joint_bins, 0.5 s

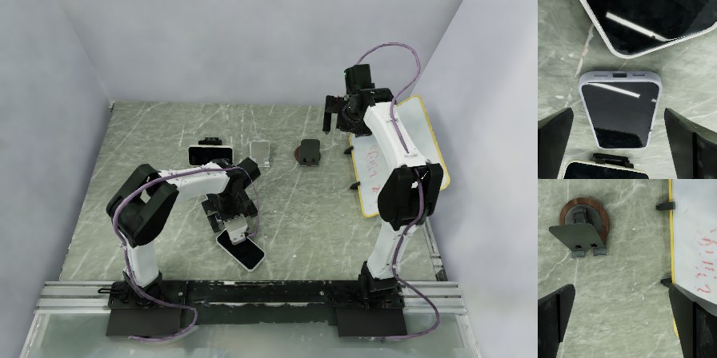R joints 9 109 105 -55 7 13, 448 -248 204, 53 -5 -85, -11 -99 -1, 87. L joints -44 105 65 -51 -1 111, 260 108 36, -1 1 -100, -44 90 1, 86. Camera -199 26 965, 52 -5 -85, -1 -100 5

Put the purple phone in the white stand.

128 128 127 128 128 128 255 128 133 122 138 128 128 255
